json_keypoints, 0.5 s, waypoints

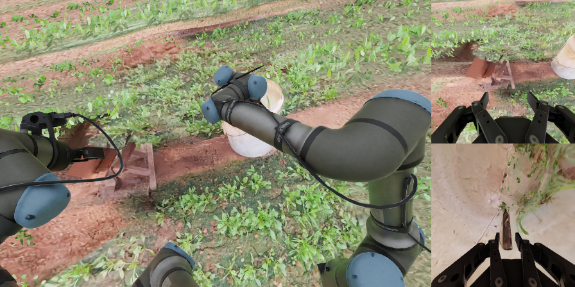R 651 -220 196, 7 -57 -82, 97 23 -7, 40. L 375 393 431, 51 1 -86, 1 -100 0, 88. Camera -6 8 909, 60 2 -80, -12 -99 -12
{"right": {"points": [642.5, -151.4, 294.5, 622.0, -226.6, 198.3, 680.7, -213.0, 194.1]}, "left": {"points": [314.6, 392.4, 534.8, 375.7, 339.5, 431.1, 374.8, 447.0, 431.4]}}

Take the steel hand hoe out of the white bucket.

{"right": {"points": [641.4, -156.5, 278.7, 639.8, -228.0, 181.8, 660.1, -223.3, 180.3]}}
